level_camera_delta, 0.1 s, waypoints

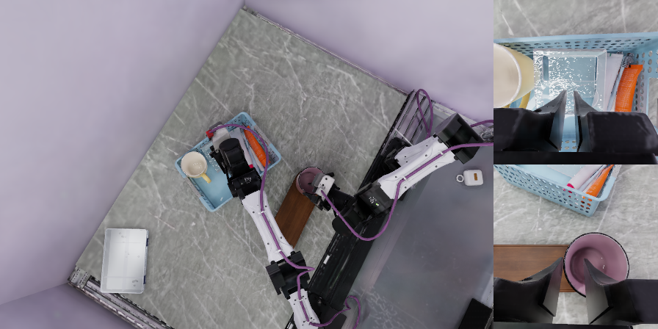R 203 1117 111, -77 47 43, 48 -3 88, 31. L -65 1138 227, -39 72 57, 82 0 57, 13. Camera 1233, 1 99 17, 100 -1 0

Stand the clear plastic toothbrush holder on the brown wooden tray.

R515458487496500504501 L501467500500501500487
